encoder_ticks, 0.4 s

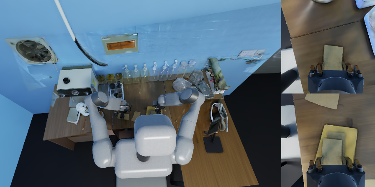R joints 43 67 -127 89 71 -19 -23, 462 -177 39, 1 9 -100, 100 -4 0, 61. L joints -38 -76 126 -86 120 -22 -24, 451 168 16, 2 8 -100, 98 -18 0, 61. Camera -109 28 1485, 49 -3 -87, -4 -100 1
2537,2808,609,3061,2860,1834,1786,61,1615,1180,3486,1074,3419,1794,1774,61

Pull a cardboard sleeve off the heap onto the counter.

2508,2844,630,3012,2870,1829,1771,59,1616,1181,3486,1076,3420,1794,1774,50
